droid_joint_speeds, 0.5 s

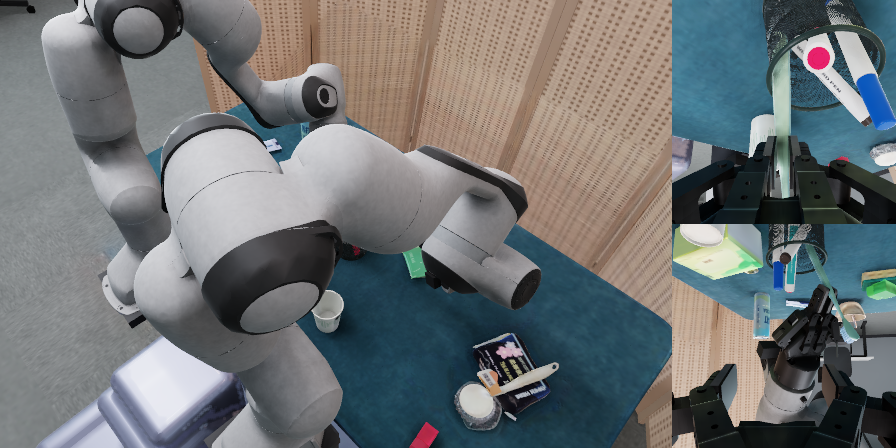R joints -2 -15 -13 -156 69 108 -3, 390 -141 270, 17 90 -40, -98 19 0, 60. L joints -9 5 -5 -141 -46 118 -72, 357 25 153, -39 -57 -73, 75 -65 11, 9. Camera -122 -538 1010, 41 48 -77, 76 -65 0

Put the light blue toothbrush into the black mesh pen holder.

[0.00, 0.00, 0.00, 0.00, 0.00, 0.00, 0.00, 0.30, 0.01, 0.07, 0.01, 0.03, -0.01, 0.02, 0.03, 1.00]
